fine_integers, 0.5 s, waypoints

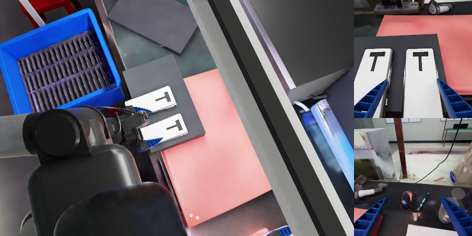R 437 -213 245, 95 15 -29, 15 -99 -1, 102. L 162 281 132, 79 0 -61, 1 -100 0, 92. Camera 137 -8 1158, 10 27 -96, 94 -35 0
43690,-21325,24472,-24348,-1709,-18117,10220,16170,28113,13246,-28191,-137,-13861,9246

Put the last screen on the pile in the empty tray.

43690,-21326,24472,-24348,-1709,-18117,10220,16573,26412,13257,-28219,-201,-13982,9294
